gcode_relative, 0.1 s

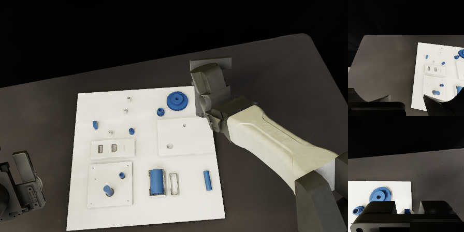R 499 -179 52, 70 -14 -70, -17 -99 3, 10. L 336 252 210, 71 1 -70, -1 -100 -2, 74. Camera 146 -1 754, 44 -11 -89, -25 -97 -1

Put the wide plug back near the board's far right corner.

T1 G91 G1 X-0.2 Y0.0 Z-2.5 A0.0 B0.0 C0.0 S0.0
